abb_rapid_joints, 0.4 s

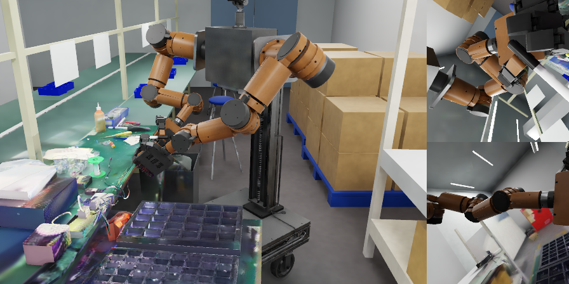R joints 125 -93 -17 93 -6 -110 53, 412 -116 150, 43 87 26, -21 -18 96, 8, tips -97 -82 141, -88 -102 140, -51 -98 131, -38 -91 41, -19 -109 34. L joints -130 -93 -45 42 -31 -20 71, 507 -127 147, -43 -84 34, -2 -37 -93, 32, tips -98 78 145, -92 110 148, -67 126 146, -37 91 42, -18 109 35. Torso joints 625. Base. Camera 1278 1385 766, -58 -74 -34, -79 62 0
T_ROB_R: MoveAbsJ [125.5,-92.8,-16.6,92.6,-5.6,-110.1,52.7], vmax, fine, tool0;
T_ROB_R: g_MoveTo 8.2;
T_ROB_R: Set_thumb [-97.2,-82.2,140.5];
T_ROB_R: Set_index [-88.1,-101.7,139.9];
T_ROB_R: Set_middle [-50.6,-98.2,131.3];
T_ROB_R: Set_ring [-38.0,-90.7,41.4];
T_ROB_R: Set_little [-19.3,-109.2,34.0];
T_ROB_L: MoveAbsJ [-130.3,-93.5,-44.6,42.4,-31.3,-19.8,71.5], vmax, fine, tool0;
T_ROB_L: g_MoveTo 32.4;
T_ROB_L: Set_thumb [-98.2,78.2,144.9];
T_ROB_L: Set_index [-92.0,110.4,148.4];
T_ROB_L: Set_middle [-67.2,125.9,145.6];
T_ROB_L: Set_ring [-37.1,90.6,42.0];
T_ROB_L: Set_little [-18.5,109.2,34.9];
Set_torso [624.9];
Set_base [0.0,0.0,0.0];

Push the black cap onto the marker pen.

T_ROB_R: MoveAbsJ [125.3,-92.6,-16.7,93.1,-5.8,-110.4,52.7], vmax, fine, tool0;
T_ROB_R: g_MoveTo 6.7;
T_ROB_R: Set_thumb [-97.6,-82.3,140.3];
T_ROB_R: Set_index [-88.3,-102.0,140.3];
T_ROB_R: Set_middle [-50.7,-98.3,131.5];
T_ROB_R: Set_ring [-37.9,-90.8,41.9];
T_ROB_R: Set_little [-19.2,-109.3,34.4];
T_ROB_L: MoveAbsJ [-130.3,-93.0,-44.2,42.3,-32.4,-19.4,72.1], vmax, fine, tool0;
T_ROB_L: g_MoveTo 31.6;
T_ROB_L: Set_thumb [-98.3,78.3,144.8];
T_ROB_L: Set_ring [-37.2,90.8,42.0];
T_ROB_L: Set_little [-18.7,109.4,34.5];
Set_base [0.0,0.1,0.0];
